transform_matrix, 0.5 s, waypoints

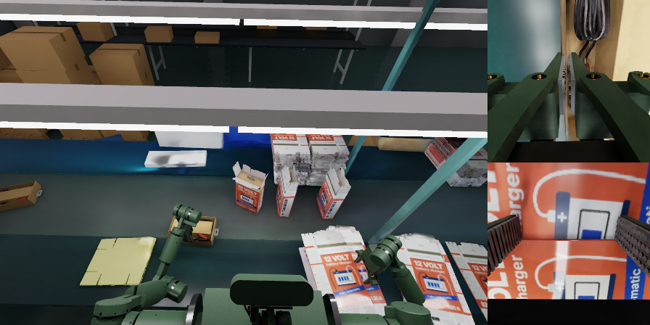R 290 -519 160, 1 -5 -100, -99 -13 -1, 84. L 473 346 74, 4 0 -100, 100 -7 4, 2. Camera -75 57 1292, 69 0 -72, 1 -100 1
right matrix: 0.125 -0.992 0.013 0.290 -0.991 -0.126 -0.055 -0.519 0.056 -0.006 -0.998 0.160; gripper: 0.084
left matrix: 0.072 0.996 0.043 0.473 0.997 -0.073 0.000 0.346 0.003 0.043 -0.999 0.074; gripper: 0.002

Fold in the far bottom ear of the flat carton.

right matrix: 0.143 -0.990 0.008 0.290 -0.988 -0.143 -0.051 -0.499 0.051 -0.001 -0.999 0.200; gripper: 0.085
left matrix: 0.073 0.997 0.039 0.394 0.997 -0.073 -0.003 0.245 0.000 0.040 -0.999 0.074; gripper: 0.000
